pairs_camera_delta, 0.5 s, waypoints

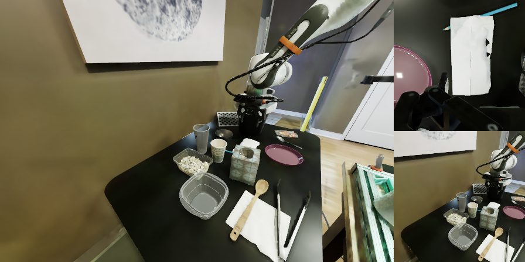R 300 -38 730, 4 88 46, -71 -30 64, 84. Camera 499, -3 -89 -46

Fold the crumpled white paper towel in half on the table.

position x=-1 y=+1 z=+2 rotation rx=-0.1 ry=+0.1 rz=-0.1 grip=+1
